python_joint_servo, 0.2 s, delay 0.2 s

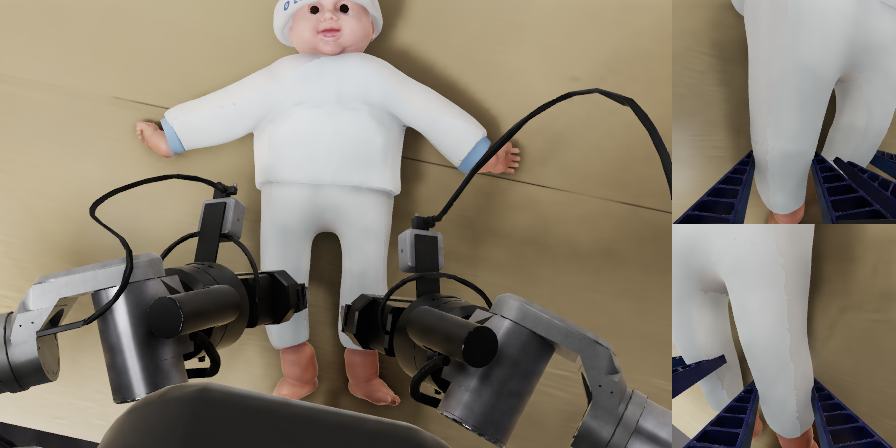R joints -30 -49 66 -115 -35 49 -24, 239 -51 35, 22 45 -87, 14 -89 -43, 47. L joints -16 40 -55 -120 20 63 9, 243 44 41, 30 -35 -89, 18 -89 41, 53. Camera 164 -32 1055, 16 3 -99, 19 -98 0
right.servo_j([-0.521, -0.858, 1.149, -2.016, -0.611, 0.852, -0.412])
right.gripper.move(0.047)
left.servo_j([-0.283, 0.696, -0.958, -2.095, 0.349, 1.108, 0.150])
left.gripper.move(0.053)

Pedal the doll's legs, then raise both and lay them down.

right.servo_j([-0.558, -0.863, 1.146, -2.016, -0.702, 0.891, -0.423])
right.gripper.move(0.044)
left.servo_j([-0.264, 0.690, -0.971, -2.097, 0.325, 1.092, 0.151])
left.gripper.move(0.049)
